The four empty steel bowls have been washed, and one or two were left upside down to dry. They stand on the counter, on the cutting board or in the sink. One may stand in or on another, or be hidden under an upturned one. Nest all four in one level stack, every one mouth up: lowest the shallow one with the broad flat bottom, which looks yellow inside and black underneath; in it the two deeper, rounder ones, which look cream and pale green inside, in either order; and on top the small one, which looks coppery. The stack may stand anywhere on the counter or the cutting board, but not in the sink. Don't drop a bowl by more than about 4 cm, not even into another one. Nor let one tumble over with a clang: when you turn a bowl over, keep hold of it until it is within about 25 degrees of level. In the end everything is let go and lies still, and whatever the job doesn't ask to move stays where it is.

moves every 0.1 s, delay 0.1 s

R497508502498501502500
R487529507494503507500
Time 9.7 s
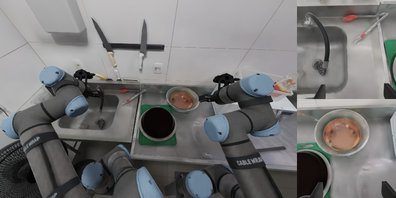C549 R588627354503586551600502491088 L418632368505588547600499492088

R474561512487507515500
R460597515479512524500
R448629511471518532500
R457608507475516527500
R452622497470520531500
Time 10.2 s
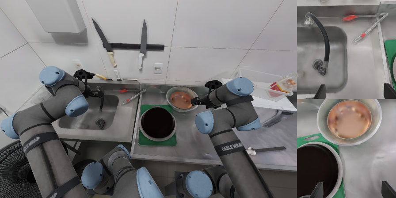C549 R579647357491592537597517481088 L418632368505588547600499492088

R450628484465524534500
R460602484471520527500
R458606473467524530500
R458600464465527531500
R458595458463528531500
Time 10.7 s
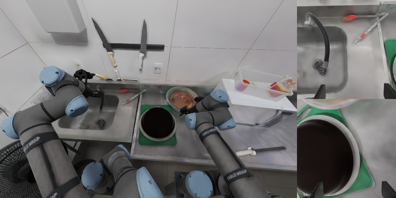C549 R566682354467594512581535453088 L418632368505588547600499492088

R462582457465527529500
R471561463472522523500
R481539474481515515500
R489522484489509509500
R494511492494505505500
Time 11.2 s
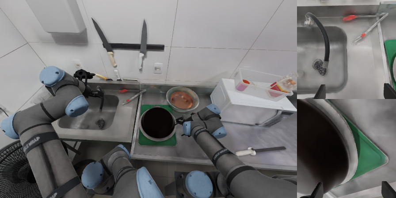C549 R555704343443582495556534425088 L418632368505588547600499492088

R497505496497502502500
R499502498
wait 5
L501502503499501500500
L504507512497504499500
L510515525494508498500
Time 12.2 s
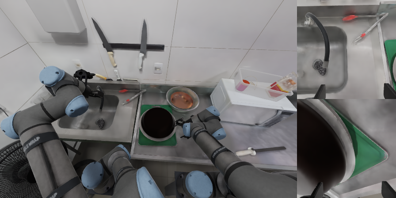C549 R554706341441580493553532422088 L418633368505588546600499492088

L518526542491514497500
L530541558487519497500
L546558572483524497500
L565576581480528498500
L556564565484523499500
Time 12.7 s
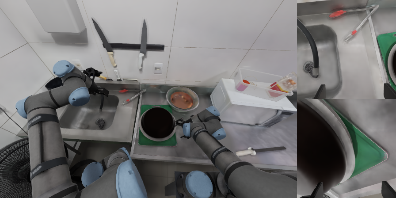C549 R554706341441580493553532422088 L425642381514593535597494477088

L573578565483525501500
L589591561482527502500
L574575547486521502500
L590590543485523503500
L568568529489517503500
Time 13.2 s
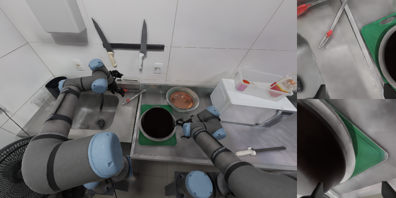C549 R554706342441580493553532422088 L447665400520597513588488454088

L583582525488520504500
L592591518487521505500
L576575512490517504500
L578579506490517505500
L571572501491515505500
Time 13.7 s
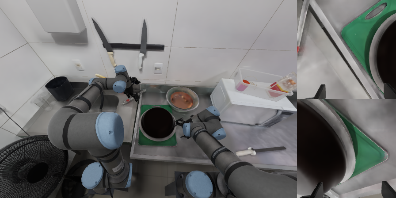C549 R554706342441580493553532422088 L471689408517598497578484439088

L559560499493513504500
L542543498495509503500
L526526498497506502500
L514514499498503501500
L506507500
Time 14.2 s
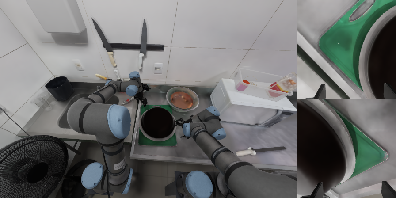C549 R554706342441580493553532422088 L486705407513598488571483431088

L503503500
L501502500
hold
hold
hold
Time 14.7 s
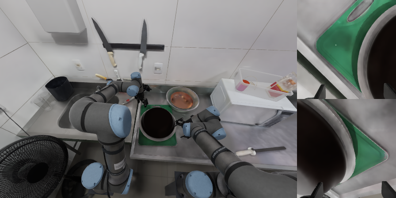C549 R554706342441580493553532422088 L488707407512598487570482431088

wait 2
R498504501502502502460 L500505500501500500460
R497508501504503504460 L501511499501500500460
R496511502505505506460 L501516498501500500460
R496514502506506507490 L501521496
R496515502507506507460 L502523495500500500460
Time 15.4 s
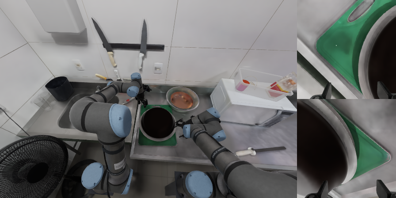C549 R554707342439579497551536422068 L488708407512599488570483431065

R496515502507506507460 L502524495500500500472
R496515502507506507460 L502524495500500500482
R496515502507506507460 L502524495500500500483
R497512501505505506462 L501519496
R497511501505504506476 L502518495
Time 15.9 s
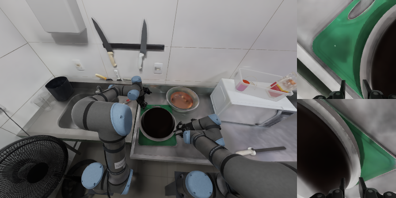C549 R552712343433574506543545422018 L488715406512599488570483431030

R497511501505504506489 L503516495
R497510501505504505493 L503515495
R497511501505504505500 L504512494
R497511501505504505500 L505509494
R498510501505504505500 L505507494
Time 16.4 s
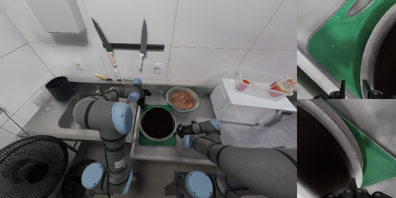C549 R551715343429570513537552423000 L489719405512599488570483431030

R498510501505504505500 L505505494
R498509501504504505500 L505504494
R498509501504504504500 L505503494
R498508501503503504500 L504503495
R498507501503503503500 L503502496
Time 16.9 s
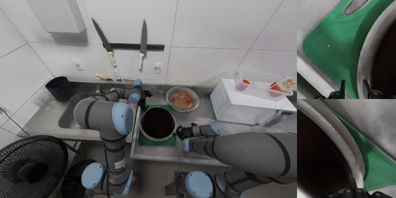C549 R551718344427565519531557424000 L490721404512599488570483431030

R498507501503502503500 L502501497
R498506501503502503500 L502500498
R498506501502502503500
R498505501502502502500
R498505501502502502500
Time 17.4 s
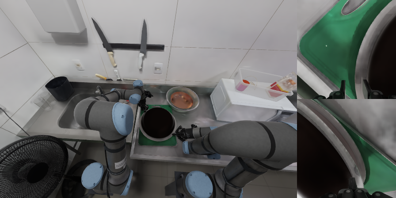C549 R550720344425562523527560425000 L491721403512599488570483431030

R498504501
R498503501
R498503501
R498503501
R498503502
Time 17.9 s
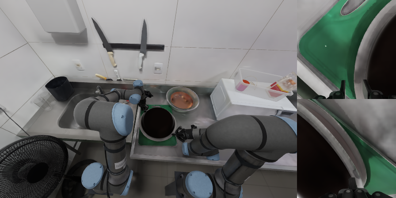C549 R550721345425561525525562426000 L491721403512599488570483431030

R497503502
R497502502
R497502503
R497502503
R498502503
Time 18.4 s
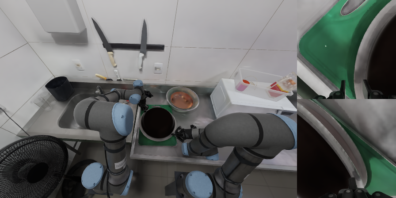C549 R549721345425561525525562426000 L491721403512599488570483431030

R498502502
R499502502
hold
hold
hold
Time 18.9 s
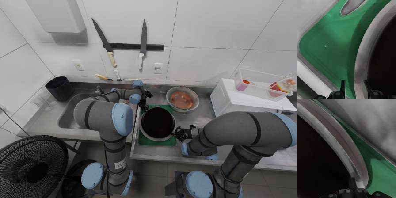C549 R548722346425561525525562426000 L491721403512599488570483431030

hold
hold
L500500500
L501500499
L502500498
L502500498
L502500498
L501500498
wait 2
L501500498
L502500498
L503500498
L503500498
L503501498
L502501498
L502501498
L502501498
L502501498
L502501498
L502501498
L502501497
L503501497
L503496496495500495500
L503492496490500491500
L504487496486500487500
L504484497484500484500
L503483498483500483500
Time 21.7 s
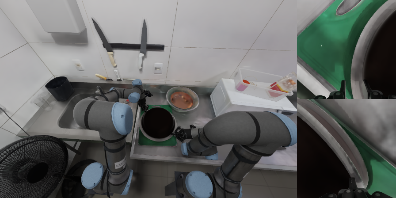C549 R548722346425561525525561425000 L492719401518597483569475432030

L502482499483500482500
L502480499482500481500
L503480498481500480500
L504479497480500479500
L505478496480500479500
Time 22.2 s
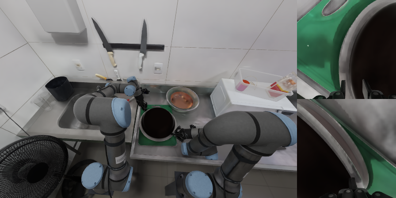C549 R548722346425561525525562425000 L494714400535587465562451439030

L506478496480499479500
L506478495480499479500
L507478495480499479500
L508479494480499480500
L508479494481499480500
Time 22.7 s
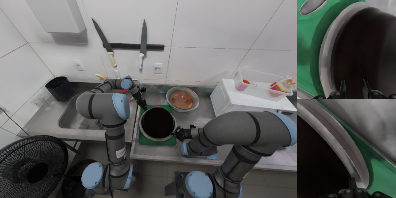C549 R548722346425561525525562426000 L496707398552568449549427452030

L509479493481500480500
L509479493482500481500
L509479493482500481500
L509479493482499481500
L509479493482499482500
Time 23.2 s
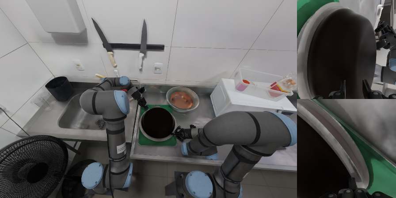C549 R548722346425561525525562426000 L499701395563545437532411468030

L509479493483499482500
L509480493483499483500
L509480493484499483500
L509481492484499483500
L509481492484499484500
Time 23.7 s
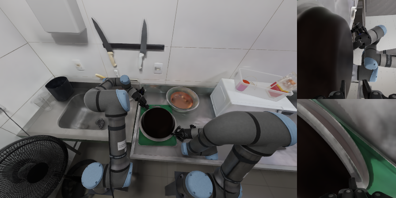C549 R548722346425561525525562426000 L502695392569521431515402485030

L510481492485500484500
L510482492485500484500
L511482491485500485500
L511483491486500485500
L511483491486499485500
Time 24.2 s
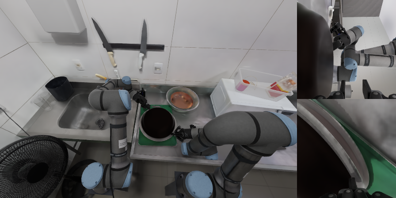C549 R548722346425561525525562426000 L505689389571498430499400501030

L508487494489499489500
L506491496493499492500
L504495498496500496500
L503498499
L500500500500500500500
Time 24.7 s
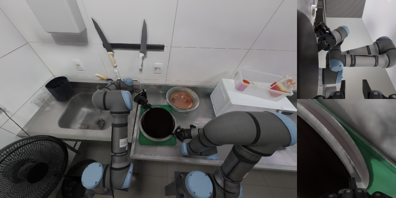C549 R548722346425561525525562426000 L507685387570483431488401512030

L500500500
hold
hold
hold
hold
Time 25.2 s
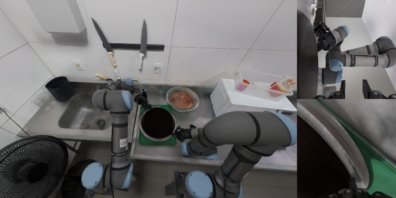C549 R548722346425561525525562426000 L507685386570483431488401512030

hold
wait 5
L496502504501500501540
L492503509503500503540
L489505513504500504540
L486505516505500505540
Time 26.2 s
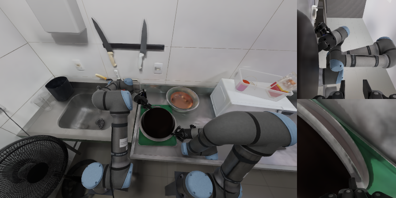C549 R548722346425561525525562426000 L507685387571485431489401511038

L487505515505500505540
L486505515506500506528
L486506516506500506518
L485507516507500507516
L485508517507501507500
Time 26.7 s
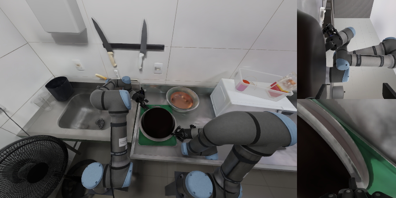C549 R548722346425561525525562426000 L503687392571492430495400505086

L484508517507501507500
L484508518507501507500
L487506514505500506500
L489510512506500506500
L491513510507500507500
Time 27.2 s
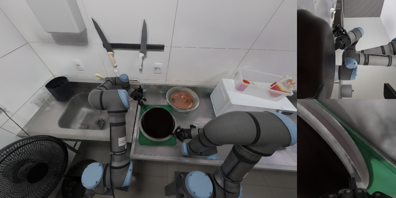C549 R548722346425561525525562426000 L498690397571502430502400499088

L491517510508500507500
L493515508506500506500
L495517505506500506500
L496519503506500507500
L497522502507500507500
